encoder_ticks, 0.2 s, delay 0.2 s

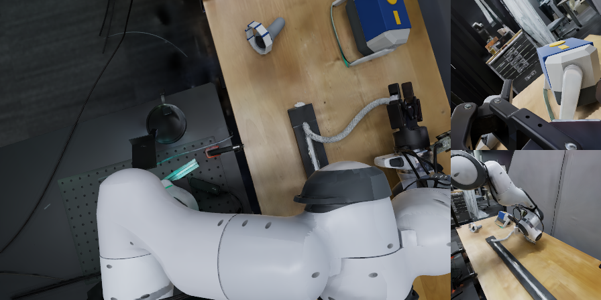R joints -8 59 0 -89 85 84 73, 631 187 133, 4 100 7, 75 1 -67, 88. Camera 181 98 900, -1 4 -100, 97 -24 -2
1953,2723,2045,1031,3014,3001,2876,88

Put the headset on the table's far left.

1951,2727,2047,1037,3016,2997,2874,88
